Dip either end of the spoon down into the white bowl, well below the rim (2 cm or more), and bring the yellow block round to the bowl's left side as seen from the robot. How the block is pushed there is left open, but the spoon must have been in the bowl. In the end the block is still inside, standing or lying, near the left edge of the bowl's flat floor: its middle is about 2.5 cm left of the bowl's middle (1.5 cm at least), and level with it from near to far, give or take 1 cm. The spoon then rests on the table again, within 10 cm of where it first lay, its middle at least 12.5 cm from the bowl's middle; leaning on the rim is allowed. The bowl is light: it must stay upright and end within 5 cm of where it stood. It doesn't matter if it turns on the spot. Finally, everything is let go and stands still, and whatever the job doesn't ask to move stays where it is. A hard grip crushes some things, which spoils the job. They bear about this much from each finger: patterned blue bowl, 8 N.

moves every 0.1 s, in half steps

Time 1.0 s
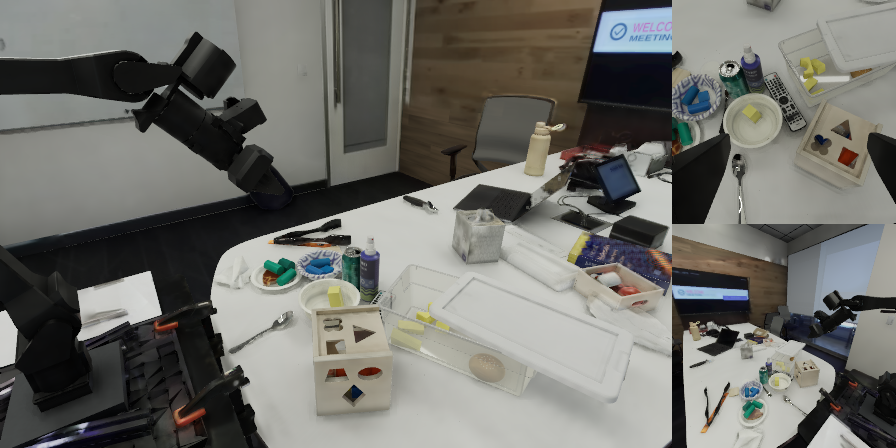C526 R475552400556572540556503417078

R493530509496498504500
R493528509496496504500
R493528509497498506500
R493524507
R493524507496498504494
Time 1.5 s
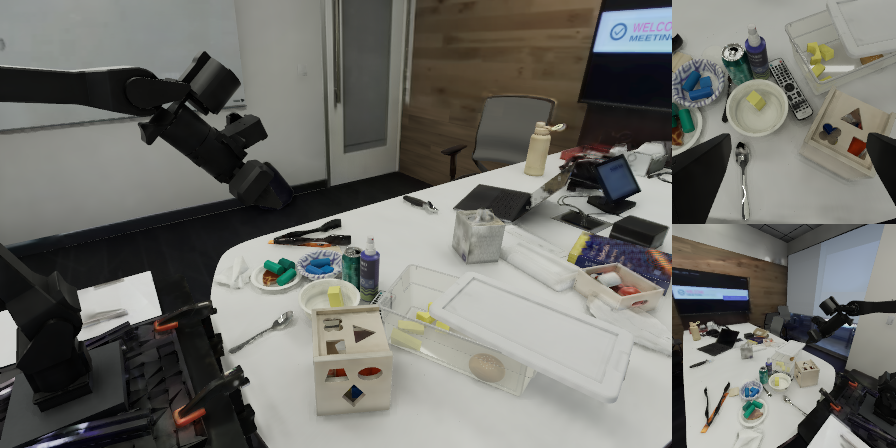C526 R474558402553575539557503418077

R493526509496496504494
R493528509496496504500
R493530509496498504500
R493530509496498504500
R493530509496498504500
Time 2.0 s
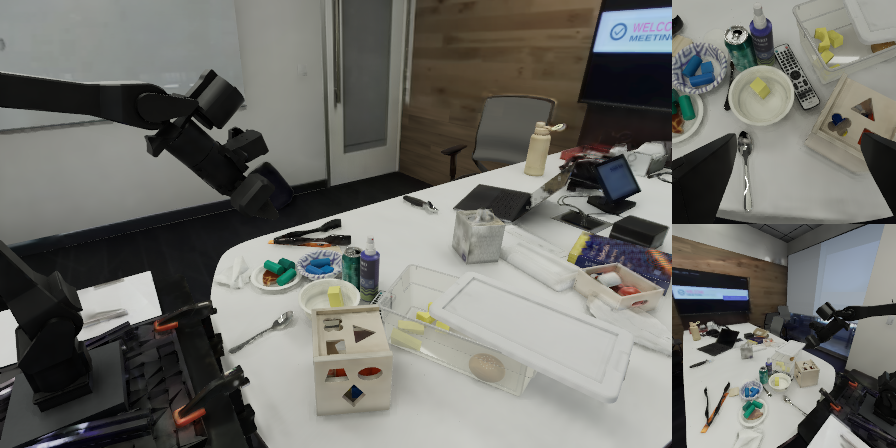C526 R472565404549578538559503419071

R493530509496498504500
R493524509496498504500
R495524507496498504495
R493526507496498504495
R493530509496498504500
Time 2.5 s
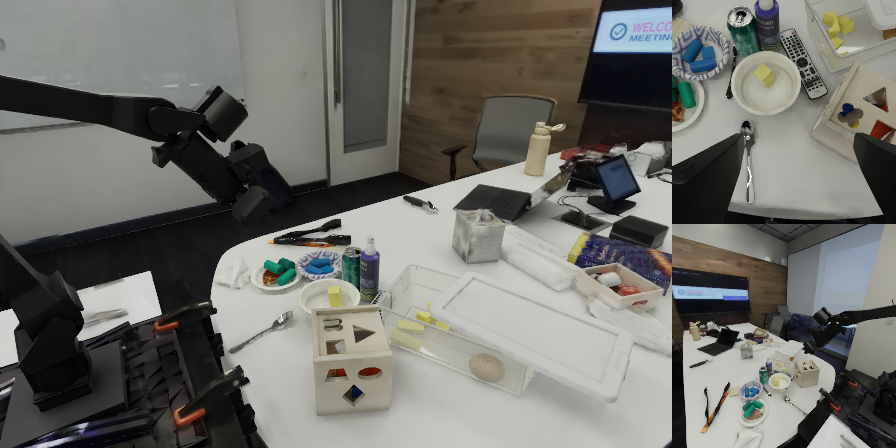C526 R470572406545581537560503420064

R493528511496498504500
R493530509496498504500
R491530509496498504500
R493528509496496504500
R493524507496498504500
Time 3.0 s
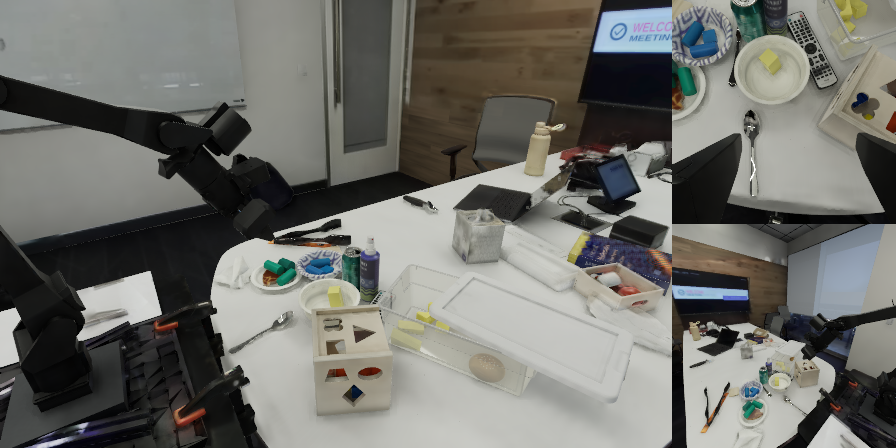C526 R468578409542584535562503421065

R493526507496498504496
R493528509496498504500
R495530509496498504500
R493528507496498504500
R493528507496498504500
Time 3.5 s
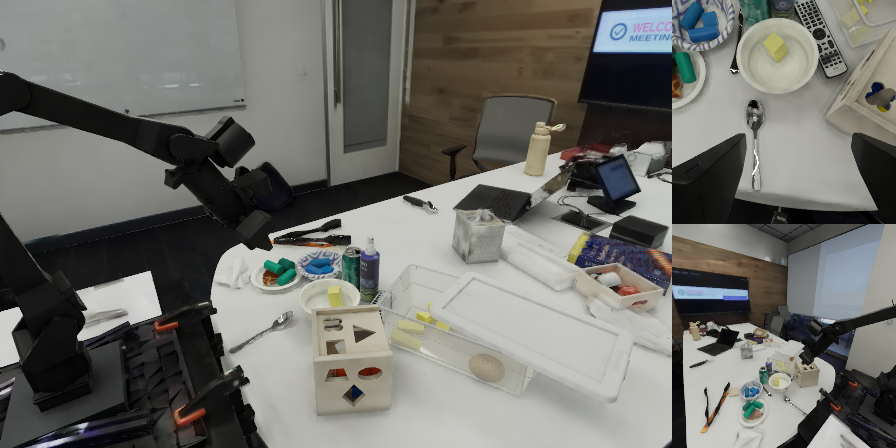C526 R466585411538586534563503422060

R493530509495498507500
R493530509494498505500
R493524507496498504500
R495526507496498504496
R495528507
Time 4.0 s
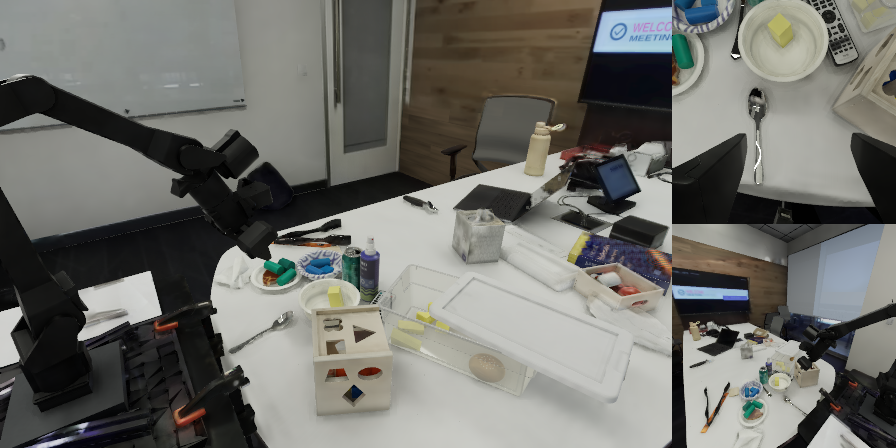C526 R465592412534589531564502423056

R493530507496498504500
R493528509496498504500
R495528509496498504500
R495528507496498504500
R493528507496498504500
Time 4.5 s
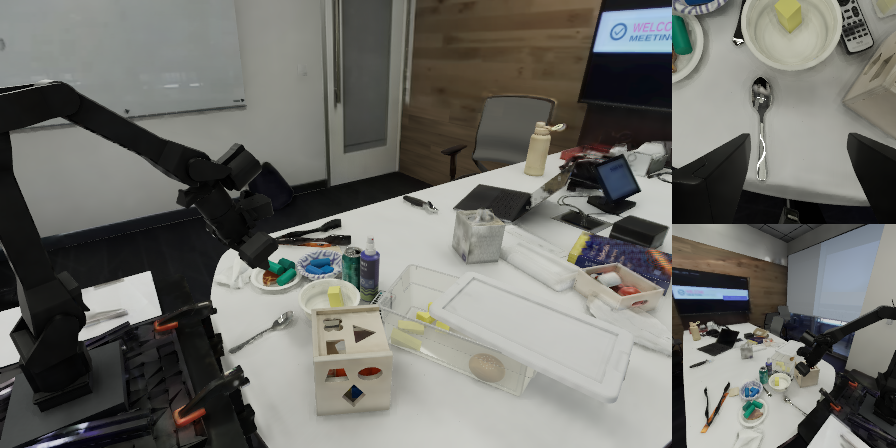C526 R463599414530591529565502424055

R495526507496498504500
R493526507496498504496
R493528507496498504500
R493528509
R493530507496498504500
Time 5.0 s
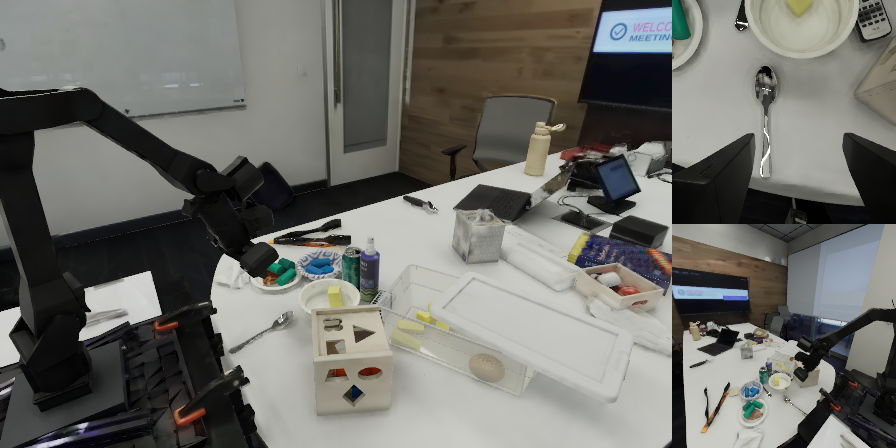C526 R461605416527592527566502425050

R493530507496498504500
R495530507494498505500
R495528507496498504500
R495524507496498504500
R494526505
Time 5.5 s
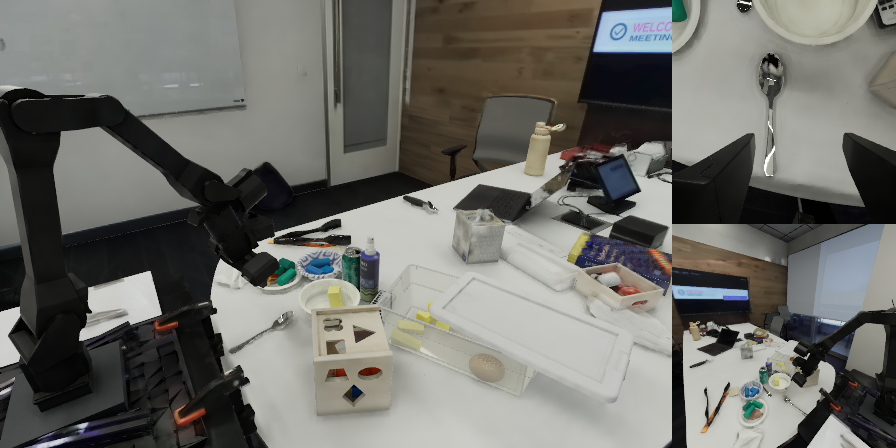C526 R460612418523594524568502426050

R497526506496498504500
R495530507494498505500
R495528507
R495528507496498504500
R495530507
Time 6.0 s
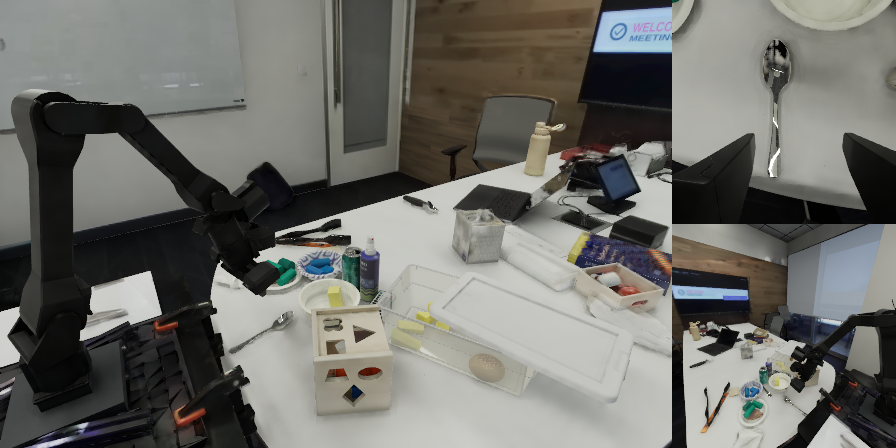C526 R458620419519596521569502427050

R495530507496498504500
R495526507
R495524507496500504493
R496526504496500504493
R497530506496498504500
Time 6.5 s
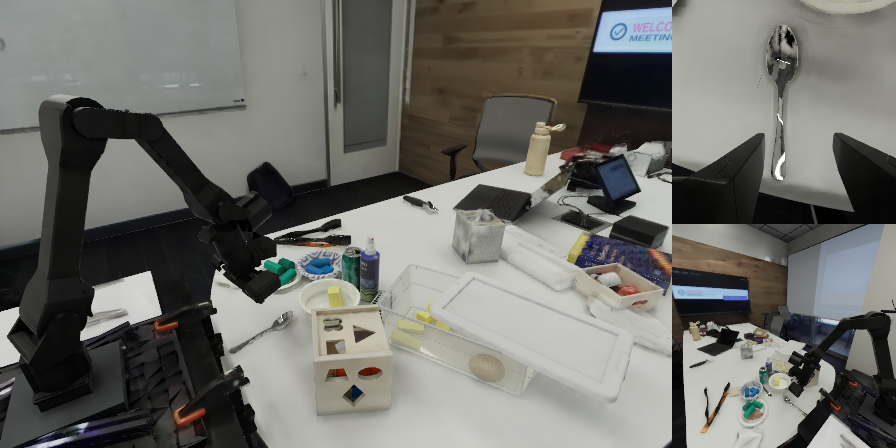C526 R457626421516597519569502428039

R495530507496498504500
R497528506
R496526504496500502500
R496524504496498504500
R496522504
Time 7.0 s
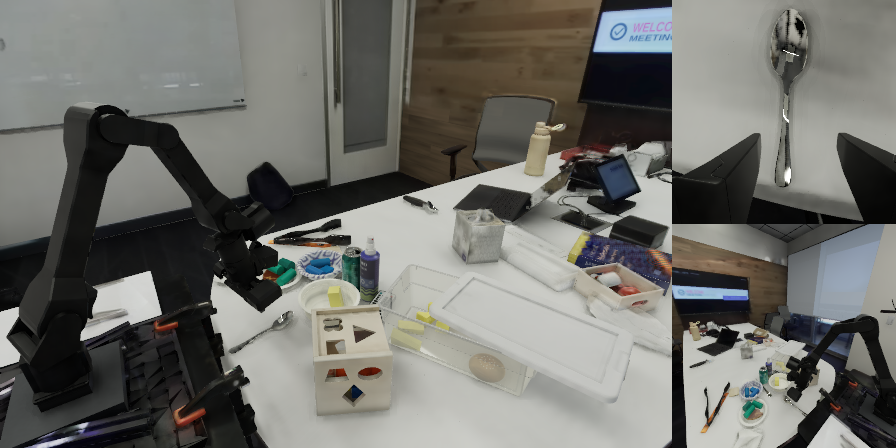C526 R456633422513598516570502428043

R498518502498500502500
R496516502
R498514502498500502500
R498516502
R500514504498500502500
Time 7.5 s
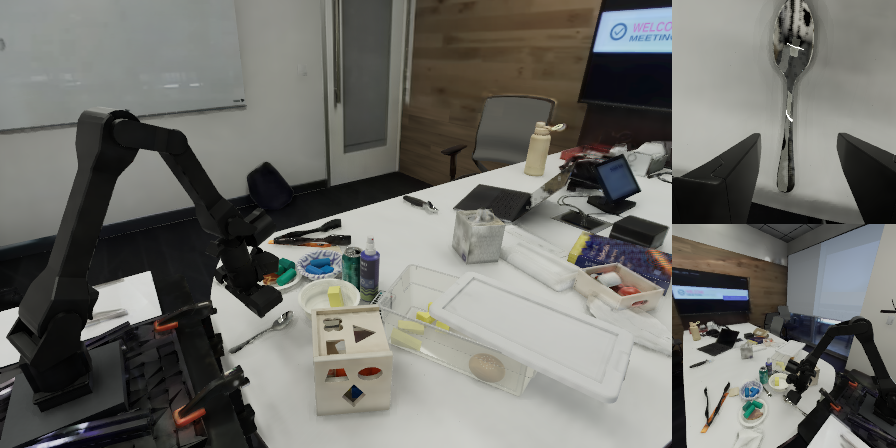C526 R456637422511598514570502428043

R498512502
R500510502
R498510500498498500500
R498510500
R500510502
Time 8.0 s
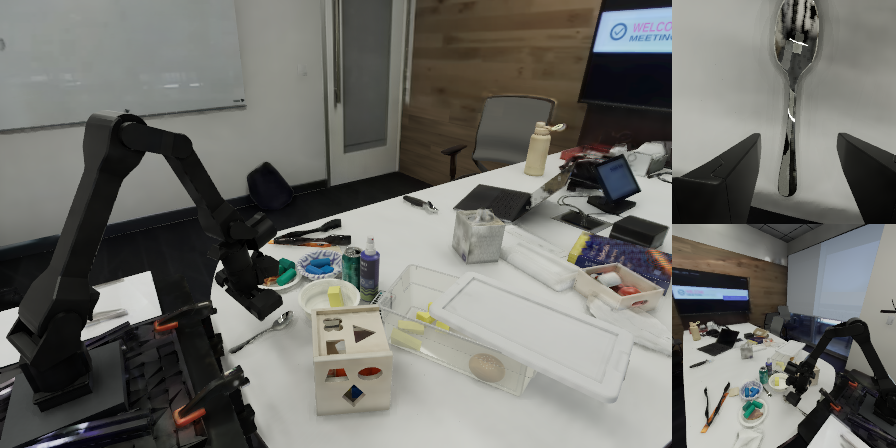C526 R455640423511599513570502428043

R500510502498500502500
R500510502
R500510500
R498510500
R498510500498500502500
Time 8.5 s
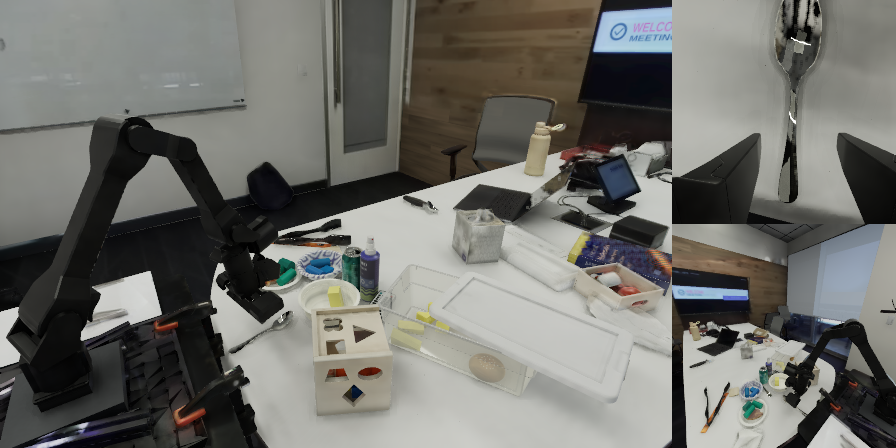C526 R455642423510599513570502428043

R498510500
R500508502
R500504500
hold
hold
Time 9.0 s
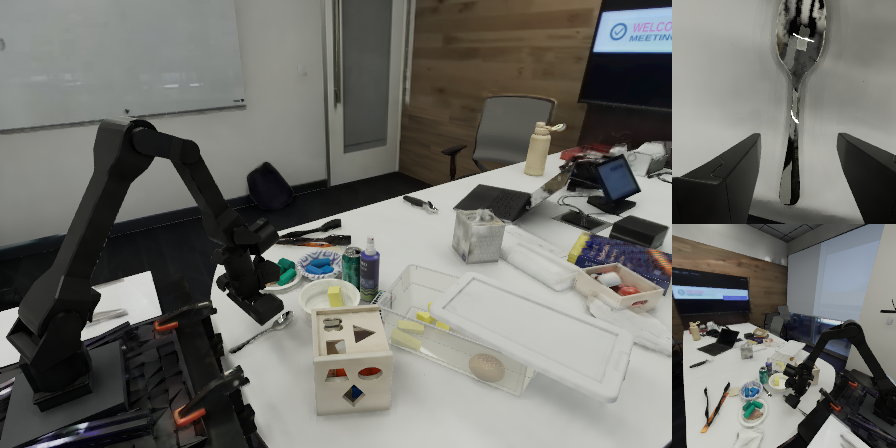C526 R455643423509599512570502429043

hold
R502510502494502505486
R502518502491504509486
R502520504491506511500
R500520500491506509505
R502518502493504507500
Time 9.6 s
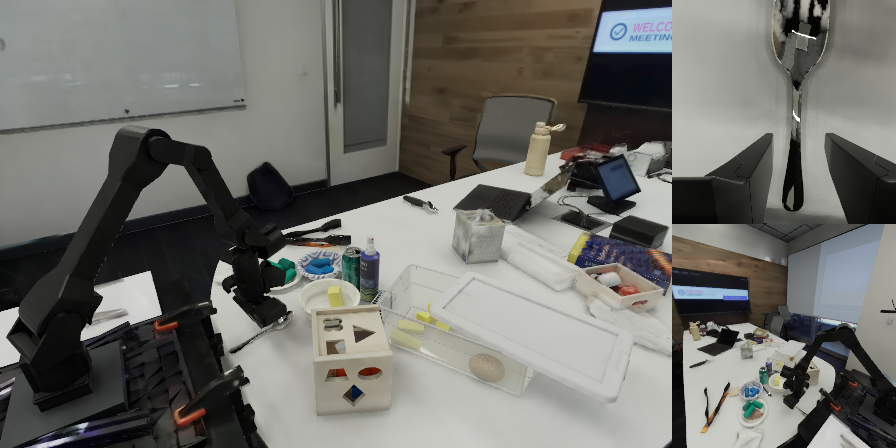C526 R456648424503600505567502426029

R500510500494502505500
R502510500498502502493
R500510500498502502493
R500512502
R502510502
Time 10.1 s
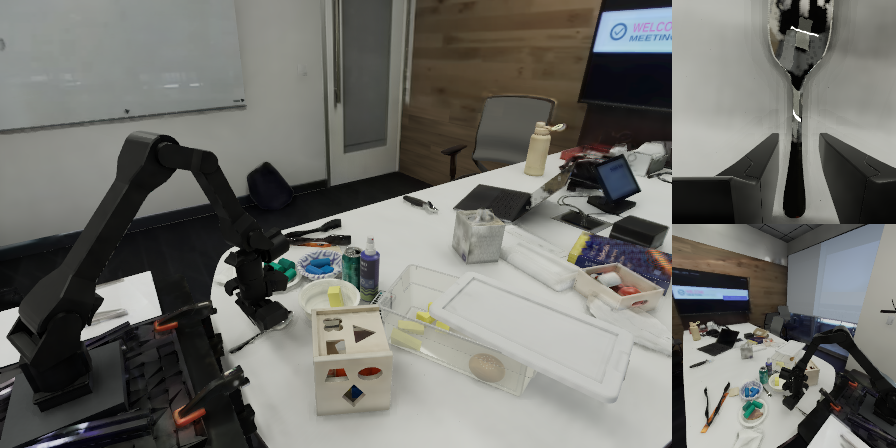C526 R456650424501600503566502425022

R500510500
R500510502498500502500
R500510500
R500508500
R500508500
